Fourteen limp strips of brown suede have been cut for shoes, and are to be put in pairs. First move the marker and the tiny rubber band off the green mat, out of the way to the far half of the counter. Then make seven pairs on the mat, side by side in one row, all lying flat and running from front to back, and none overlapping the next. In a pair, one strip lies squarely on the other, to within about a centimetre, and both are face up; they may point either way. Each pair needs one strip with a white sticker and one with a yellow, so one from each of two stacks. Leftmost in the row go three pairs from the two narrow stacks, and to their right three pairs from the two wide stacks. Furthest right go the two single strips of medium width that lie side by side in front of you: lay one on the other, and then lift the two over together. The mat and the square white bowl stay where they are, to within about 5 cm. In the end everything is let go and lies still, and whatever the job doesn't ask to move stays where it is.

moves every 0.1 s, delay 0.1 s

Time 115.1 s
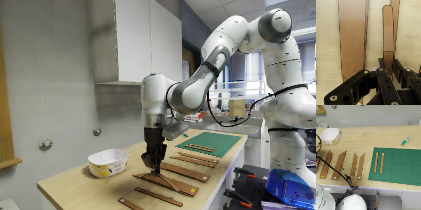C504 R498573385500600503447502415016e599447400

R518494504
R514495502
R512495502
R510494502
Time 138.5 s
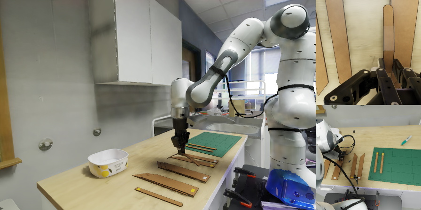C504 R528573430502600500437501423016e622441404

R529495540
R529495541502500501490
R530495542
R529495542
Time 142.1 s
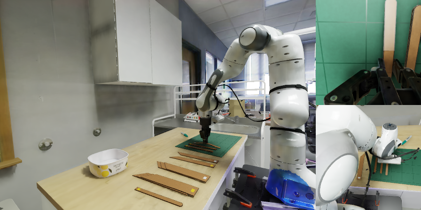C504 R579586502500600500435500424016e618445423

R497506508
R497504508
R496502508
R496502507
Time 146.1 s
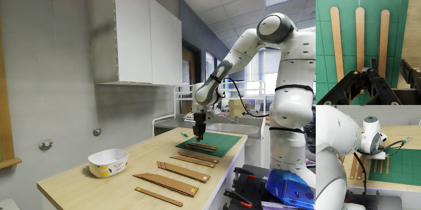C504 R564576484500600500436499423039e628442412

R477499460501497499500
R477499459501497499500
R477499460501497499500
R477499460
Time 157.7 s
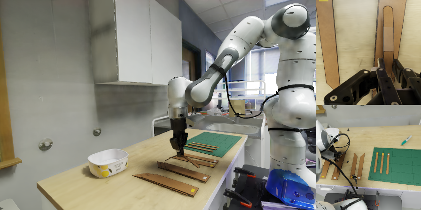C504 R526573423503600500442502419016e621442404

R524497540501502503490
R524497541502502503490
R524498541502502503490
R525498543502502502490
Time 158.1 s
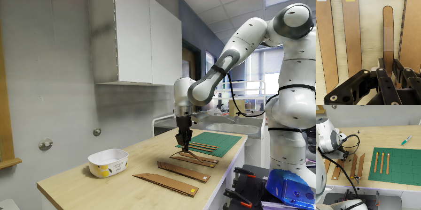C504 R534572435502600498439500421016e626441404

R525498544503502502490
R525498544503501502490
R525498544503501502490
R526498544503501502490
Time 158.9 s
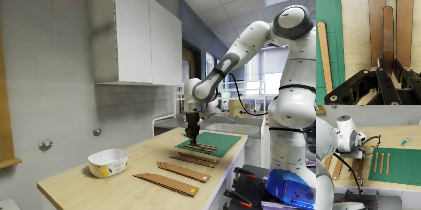C504 R549571459501600498435499424016e631441406

R525497545503500500490
R524497546503499500490
R523496547503499500490
R523497549503499500490
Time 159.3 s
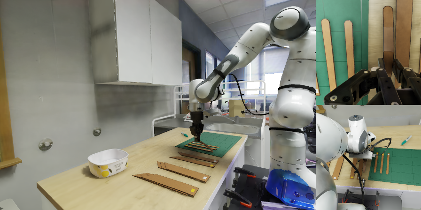C504 R558571470500600498435498424016e633441407

R523497551503499499490
R523499551503499499490
R523500552503499498490
R524502553502499497490
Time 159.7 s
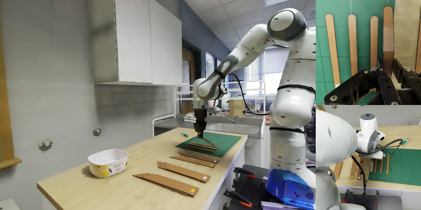C504 R565569482498600499435497424016e634441408

R524502553502499497490
R524506553502499497490
R524509552502499497490
R519520544501500497490
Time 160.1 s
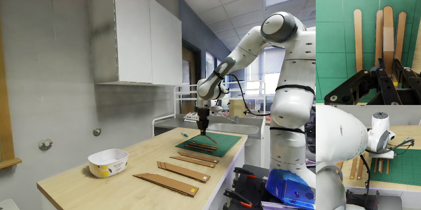C504 R573569494498600500435498424016e632442411

R513529537501500497490
R505528528502500497490
R500530522502500497490
R498528518503500498490
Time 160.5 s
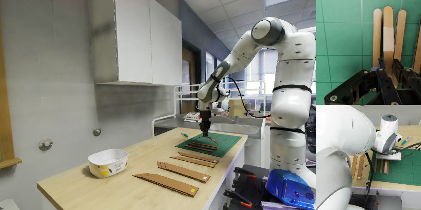C504 R579575500499600498435498424016e626442417

R497525516
R497519515
R497517513
R496515513
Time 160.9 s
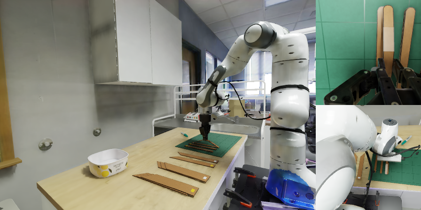C504 R579581502500600498435499424016e621444420

R496515512
R496515511
R496513511
R496513511
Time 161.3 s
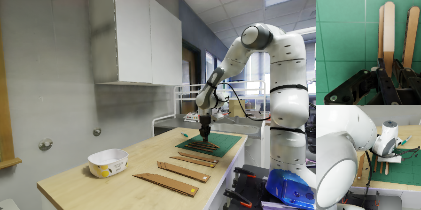C504 R579583502500600498435499424016e619444422

R496513510
R495511510
R495509510
R495507510
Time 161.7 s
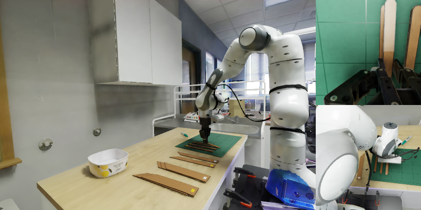C504 R579586502500600498435499424016e618445423

R496506510
R496505510
R496505508
R497503506
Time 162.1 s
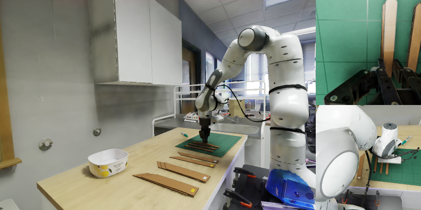C504 R579587503500600500435500424016e617445424

R498502504
R498500502
hold
hold
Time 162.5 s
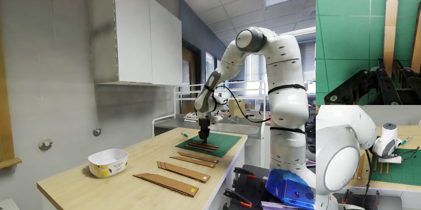C504 R578588505501600501435501424016e615446425

hold
hold
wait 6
R501499499499500500523
R501499499499500500523
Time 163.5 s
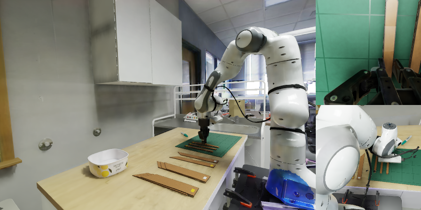C504 R578587505501600501435501424016e615446425

R501499499499500500523
R501499499499500500515
R501499499499500500507
hold
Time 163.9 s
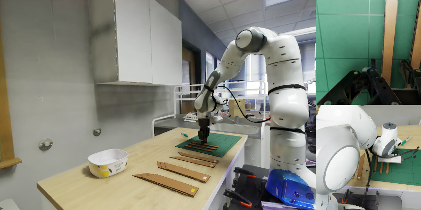C504 R578587505500600501435501424039e615446425

hold
hold
hold
hold
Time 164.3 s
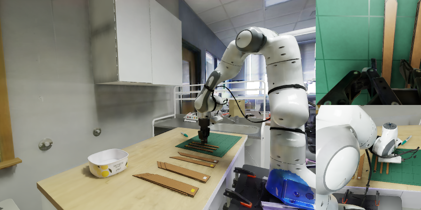C504 R578587505501600500435501424039e615446425

hold
hold
R497481495500499500536
R495462491500499500536
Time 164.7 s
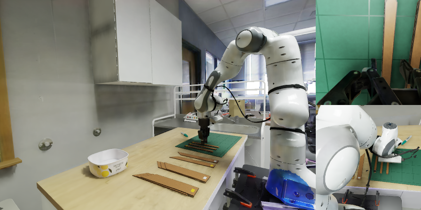C504 R578587505501600500435500424040e616445424

R488458480501500500533
R483461471502501500524
R479476462502501500516
R478489455501500500507
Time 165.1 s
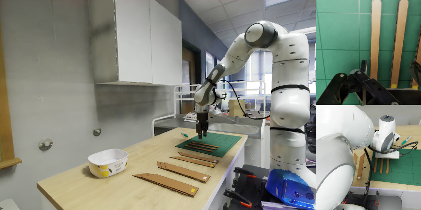C504 R573576501500600499436499423071e622443419

R479498453
R479502453
R479502454502500498500
R479502456
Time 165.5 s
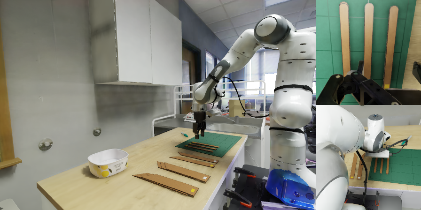C504 R565574488499600498437498423075e627442414

R479501457
R479501457503500499500
R479501458
R479501458503499500500
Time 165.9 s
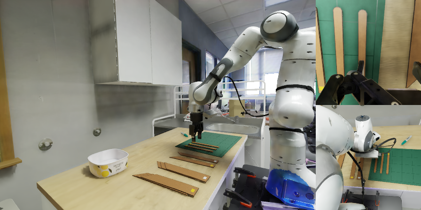C504 R557574475500600498438499422075e628441411

R478501458
R479502459
R478502459502500500500
R477503458
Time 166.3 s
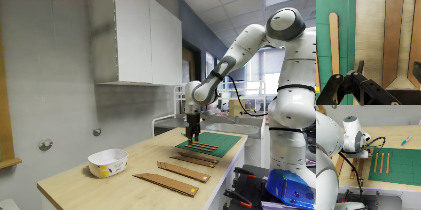C504 R550574463501600499439499420075e629441408

R476503458502500500500
R476503457
R476503457
R476503458501501501500
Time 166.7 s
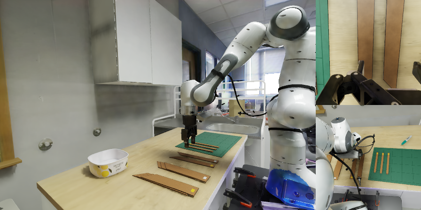C504 R542574451501600500441500419075e628441406

R476504459
R474504459501500501500
R473504460
R470505460
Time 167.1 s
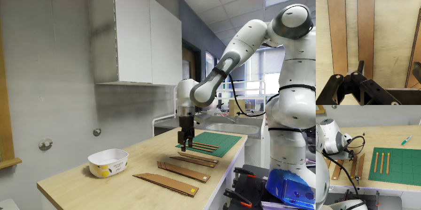C504 R535573438501600500442500418075e626441405

R468506460501501500500
R468507461
R467508461
R467509460501501499500
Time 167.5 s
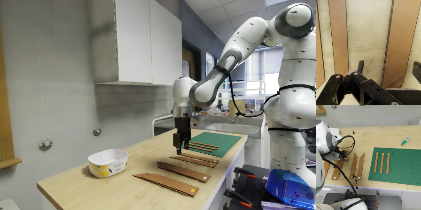C504 R528572426500600500444500417075e624441403

R468509460
R468510459
R468510459
R468510460
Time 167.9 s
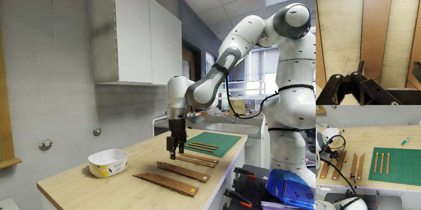C504 R520573414499600501444500417075e619442403

R469515461
R470520462
R474530468
R478537476
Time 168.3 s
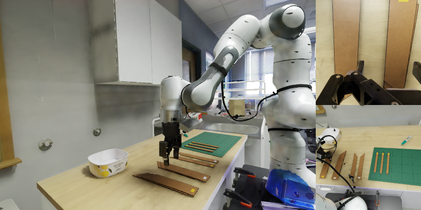C504 R513574402500600500444500417075e612443402

R483533486
R486534493
R489532497
R490528498
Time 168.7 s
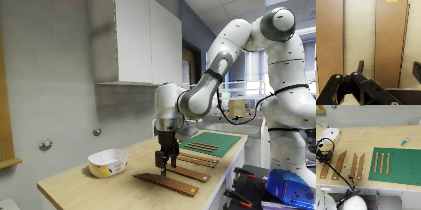C504 R510581398502600500444501417075e604445403

R492526498
R492524498
R492522499
R493518499
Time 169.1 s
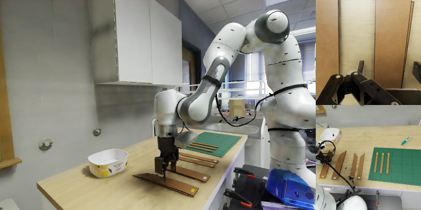C504 R509587397502600500444501417075e600447403

R493517499
R493517499
R493515499
R493514499
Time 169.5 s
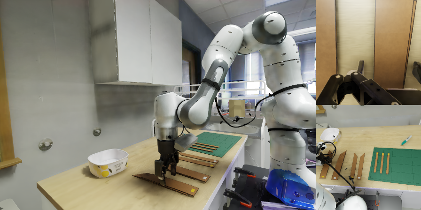C504 R509589397502600500444501417075e598448403

R494513500
R494513500
R494513500
R494513500
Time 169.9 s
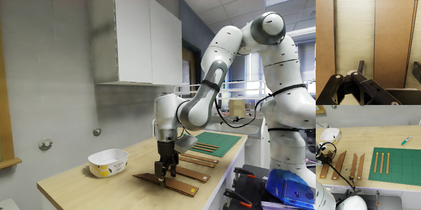C504 R509590397502600500444501417075e597448403

R494513500
R494512500
R494511500
R494510500
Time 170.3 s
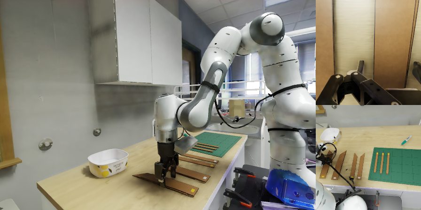C504 R509591397502600500444501417075e596449404

R494510500
R495509500
R497507500
R498503500
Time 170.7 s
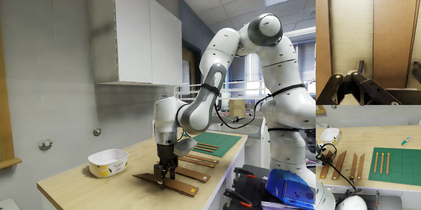C504 R508593397501600501443501418075e594449404

R500502500
R501502500
R501502500
R501502500
R501502500
R501502500
R501502500
R501502500
R501502500
R501502500
R501495500
R501488501
R501488501
R501488501
R501488501
R502489501
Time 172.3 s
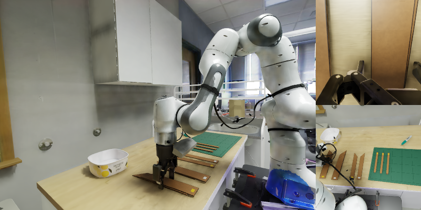C504 R507593397500600501443501418075e594449404

R503489501
R503490501
R503492500
R503495499
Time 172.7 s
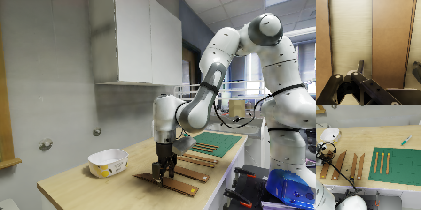C504 R507591398501600502442502418075e595449404

R503499499
R503501499
R503503500
R503503500
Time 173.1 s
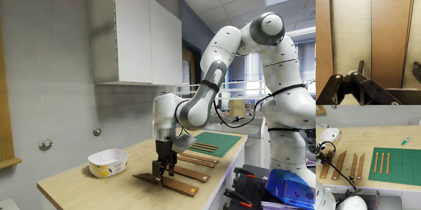C504 R507590398501600501442502418075e596448404

R502502500
hold
hold
hold
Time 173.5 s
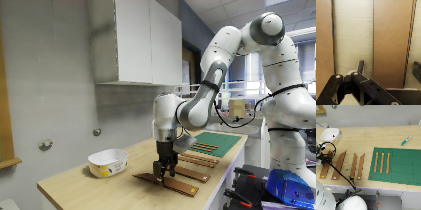C504 R508590398501600501443502418075e596448404

hold
R498500500499500501460
R498500500499500501460
R498500500500500501460
R499500500500500501460
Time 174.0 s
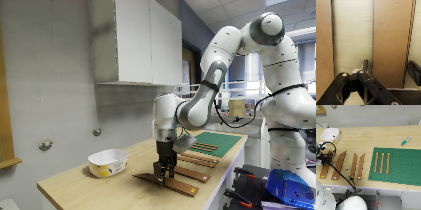C504 R508590398501600501443501418058e596448404

R500500500500500501460
R500501500500500500460
R500501500500500500460
R500501500500500500460
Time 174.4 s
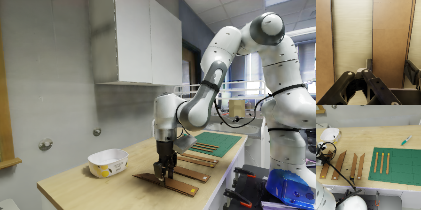C504 R507590398500600500443501418052e596448404

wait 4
R500488500
R500475500
R501454500
R503437501
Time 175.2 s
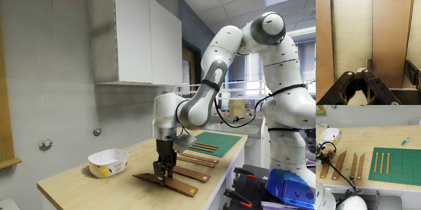C504 R507588398500600500443500418052e598448403

R511435506
R518441511
R528456519
R536469523
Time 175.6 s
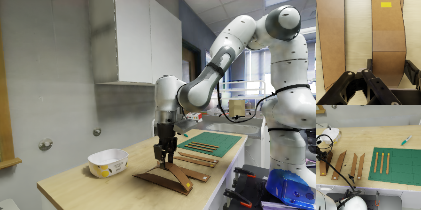C504 R508572399499600501443500418052e610444402

R540479525
R532485519
R529487515
R525487512
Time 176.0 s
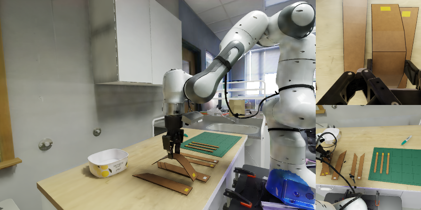C504 R517567406499600501443500418052e621442401

R522488511
R520488511
R517488509
R515489507
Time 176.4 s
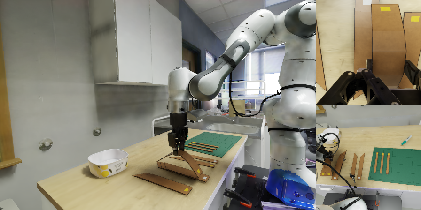C504 R522565409499600501443501418052e626441400

R513490506
R512491506
R512491506
R511491505
